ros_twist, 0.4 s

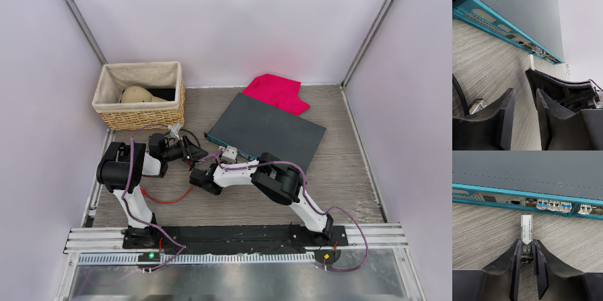R 295 3 34, 86 -38 -33, -40 -92 1, 13. L 326 118 68, 44 -88 -21, -28 -35 89, 25. Camera -174 6 951, 50 2 -87, -1 -100 -3

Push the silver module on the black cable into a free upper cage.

right_twist: {linear: {x: 0.017, y: -0.012, z: 0.001}, angular: {x: -0.05, y: 0.00, z: -0.03}}
right_gripper: {position: 0.000}
left_twist: {linear: {x: 0.000, y: 0.000, z: 0.000}, angular: {x: 0.00, y: 0.00, z: 0.00}}
left_gripper: {position: 0.026}
